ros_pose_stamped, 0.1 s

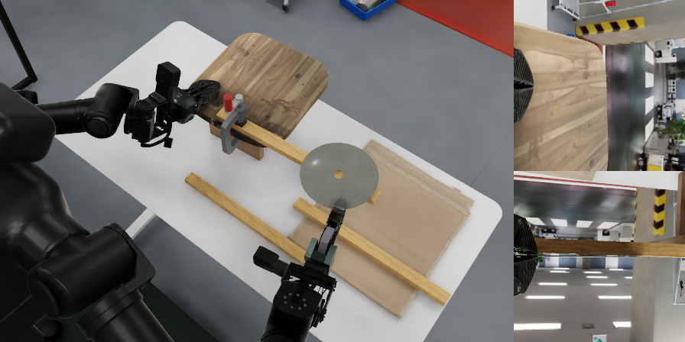R 504 -374 222, 96 27 2, -3 3 100, 2. L 592 80 210, 94 -1 -33, -1 -100 0, 0. Camera -68 -611 1270, 41 35 -84, 64 -77 -1
right_pose: {position: {x: 0.5036, y: -0.3743, z: 0.2216}, orientation: {x: 0.413, y: 0.564, z: 0.560, w: 0.444}}
right_gripper: {position: 0.0021}
left_pose: {position: {x: 0.5923, y: 0.0803, z: 0.2096}, orientation: {x: 0.816, y: -0.004, z: 0.578, w: 0.003}}
left_gripper: {position: 0.0000}

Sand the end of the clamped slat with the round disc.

right_pose: {position: {x: 0.5077, y: -0.4223, z: 0.2197}, orientation: {x: 0.414, y: 0.568, z: 0.553, w: 0.448}}
right_gripper: {position: 0.0000}
left_pose: {position: {x: 0.5906, y: 0.0794, z: 0.2067}, orientation: {x: 0.819, y: -0.007, z: 0.574, w: 0.003}}
